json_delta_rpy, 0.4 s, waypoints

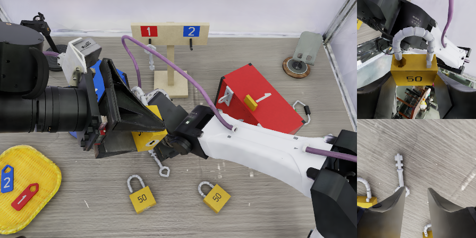R 277 12 74, 42 25 -87, 52 -86 0, 32. L 177 39 366, 26 -83 -49, 10 -48 87, 54. Camera 5 0 720, 48 -2 -88, -1 -100 2

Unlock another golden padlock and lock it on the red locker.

{"right": {"position": {"x": 37.8, "y": -43.7, "z": 59.2}, "rotation": {"roll": 0.3, "pitch": -0.9, "yaw": -2.3}}, "left": {"position": {"x": 11.1, "y": -12.0, "z": -21.8}, "rotation": {"roll": 6.8, "pitch": -10.5, "yaw": -5.6}, "grip": 0.15}}
